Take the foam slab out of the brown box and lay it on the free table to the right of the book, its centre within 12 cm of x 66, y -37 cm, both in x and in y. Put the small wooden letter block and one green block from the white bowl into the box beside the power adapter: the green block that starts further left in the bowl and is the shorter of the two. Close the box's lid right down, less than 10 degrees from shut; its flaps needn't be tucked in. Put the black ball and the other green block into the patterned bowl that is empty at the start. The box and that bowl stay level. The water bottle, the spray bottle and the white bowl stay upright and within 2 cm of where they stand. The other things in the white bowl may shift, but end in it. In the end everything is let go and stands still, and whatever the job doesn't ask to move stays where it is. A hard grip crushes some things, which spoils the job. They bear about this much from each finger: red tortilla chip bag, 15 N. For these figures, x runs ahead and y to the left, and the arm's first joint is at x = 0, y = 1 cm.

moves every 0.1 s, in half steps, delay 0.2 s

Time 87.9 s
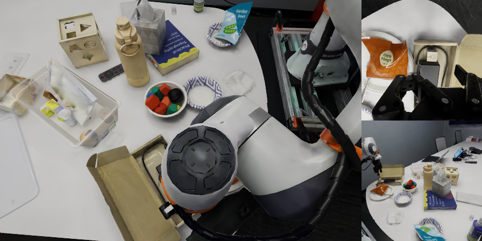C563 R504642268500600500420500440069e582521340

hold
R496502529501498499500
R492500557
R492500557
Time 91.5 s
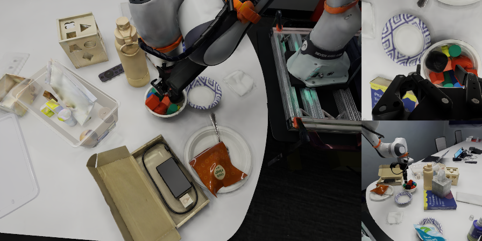C563 R496642354514598513430519431068e580506368

R479514500496494504500
R479512497496494504500
R477512496496494504500
R477510496495494506500
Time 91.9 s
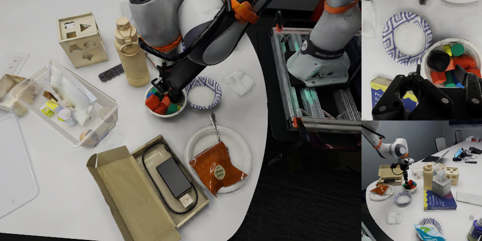C563 R496643355514598513430519431068e580506368

R481510497496496504500
R487508496
R493504493
R497502492
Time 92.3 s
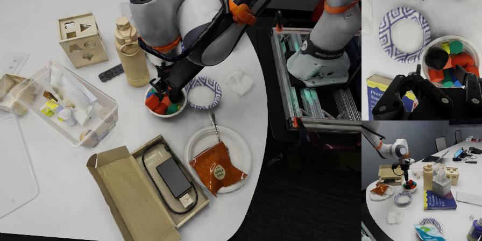C563 R494644356511599512431517430068e579506368

R497498492
R497498495
hold
hold
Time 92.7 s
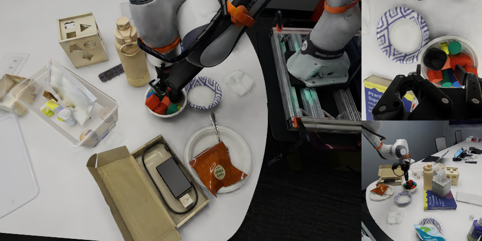C563 R493644355511599511431516429068e578507368

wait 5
R503516503
R505534507
R506544508
R503548508
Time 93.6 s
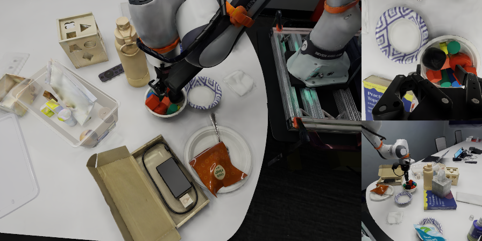C563 R493645355511599511431516429068e578507367

R502544507
R503538505
R503530503
R503524503
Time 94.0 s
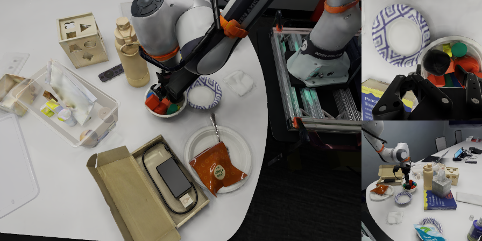C563 R494651356512599512431517430068e575510366

R503520503
R503516503
R503514503
R503512503
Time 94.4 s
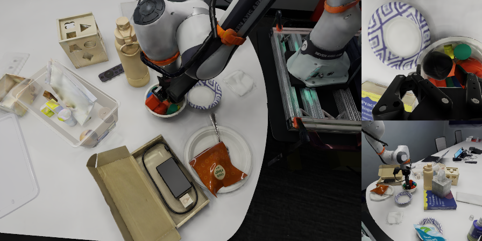C563 R494655356512599512431517430068e573511364

R503510503
R501506501
R501504501
hold
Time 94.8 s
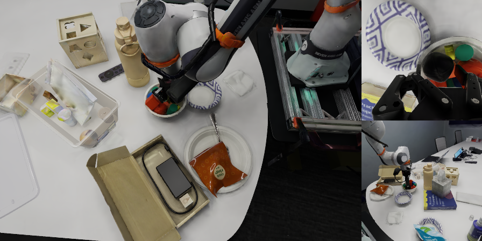C563 R494657356512599512431517430068e572512364

R501502501500498503460
R501502501500498503460
R503502503500498503460
R504500501499498501460
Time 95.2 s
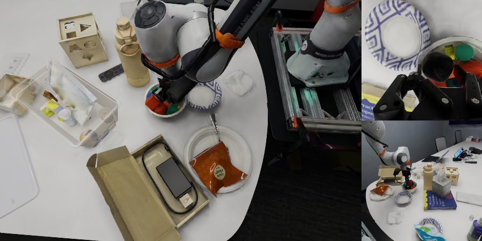C563 R494657356512599512431517430060e572512364

R507500504500500500460
R507500504500500500460
R507498504500500500460
R506498503
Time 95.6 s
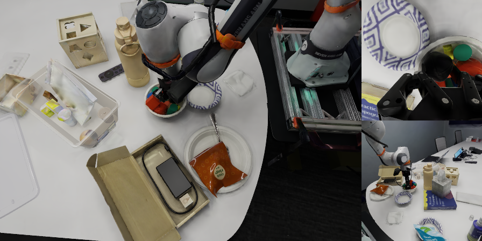C563 R494657356511599511431516429051e572512364

R506498503
R506498503
R506498503
R503480500
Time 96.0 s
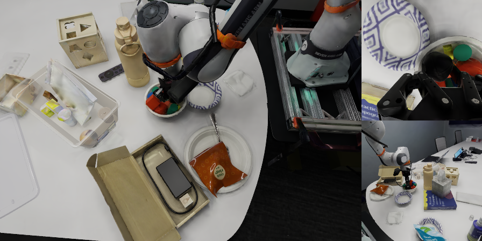C563 R494657356511599511431515429051e573512364

R499460499
R496430496
R496404496
R496398499
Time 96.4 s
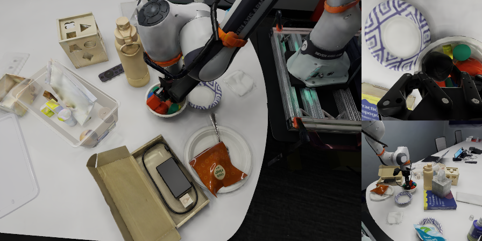C563 R494656356511599511431515429051e574511365

R496404499
R499432499
R500460500
R501480501507502498490
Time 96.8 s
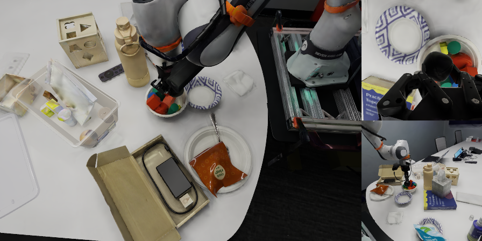C563 R494644356510599509432514428051e578506368

R500488503507502498490
R497488503507502498490
R495486503506504500490
R493486502
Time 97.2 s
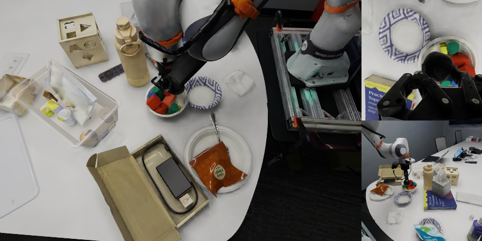C563 R494642356511599509432514428051e580505369

R493488499
R493492499
R494496497
hold
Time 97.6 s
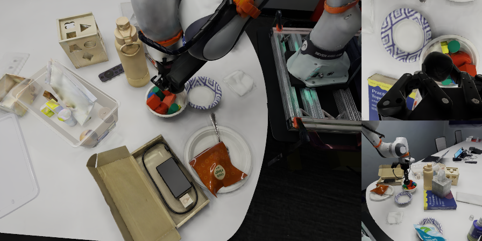C563 R494641356511599511431516429051e581505369

hold
hold
hold
hold
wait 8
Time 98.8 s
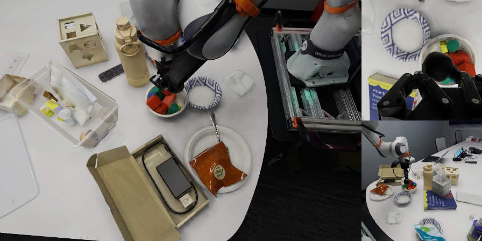C563 R494640356511599511431516429051e581505369

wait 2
R523502504497498503490
R546502509495498506490
R576504514492498509490
R597500517488498513490
R599494516487500512490
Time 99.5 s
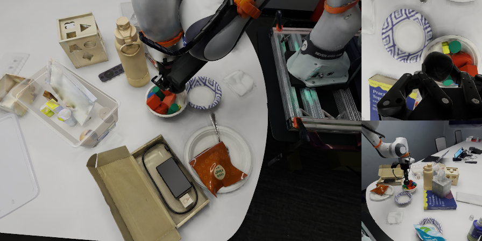C563 R495641356511599511431516429051e581505369

R597490514487500512490
R587486511487500512490
R576488509489500512490
R566488508489500512490
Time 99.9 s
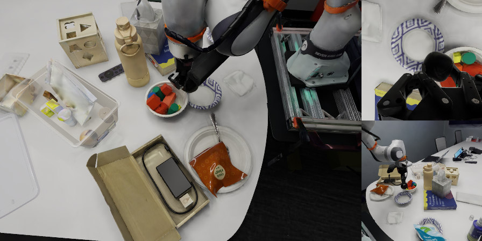C563 R507643359508599507431511428051e588500375

R554490506491502510490
R540490503492502509490
R533490502493502507490
R528490501493500507490
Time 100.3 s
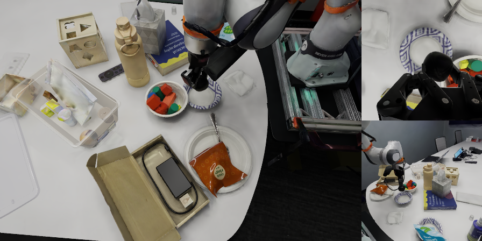C563 R515643360505600504431506428051e594497379

R527492503495500509490
R527492503495500509490
R529492504495500509490
R527492503493502507490
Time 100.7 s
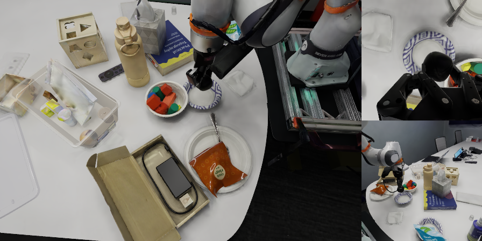C563 R518643361504600503431505428051e596496381

R521492500495502506490
R514490499495502506490
R508490500495502506490
R507492498495500506490
